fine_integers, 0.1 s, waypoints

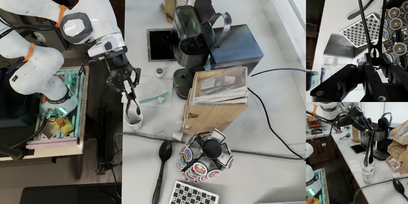R 424 -228 376, 26 -70 -67, 94 35 -1, 20. Camera 473 -572 1002, 4 45 -89, 100 -8 0
42374,-22764,37606,13548,19645,-6091,2046

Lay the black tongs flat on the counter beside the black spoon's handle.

42217,-22180,37294,13382,20145,-5667,81
